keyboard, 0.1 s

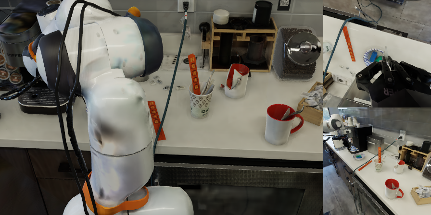R -255 765 1032, 16 98 13, -97 18 -15, 14. Camera 901, -1 62 79, 100 2 0

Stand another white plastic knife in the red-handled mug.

> d27 r12 s3 k2 q3 l4 x14
